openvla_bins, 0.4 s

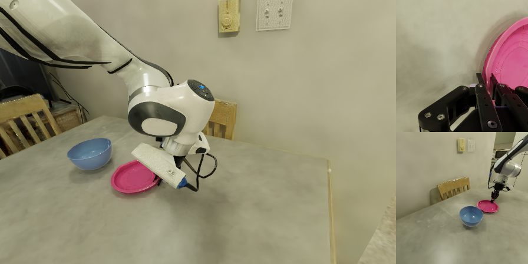R -124 149 615, -39 70 60, -80 -58 15, 11. Camera 424, -8 -89 -46

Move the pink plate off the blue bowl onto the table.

129 124 125 129 128 128 77
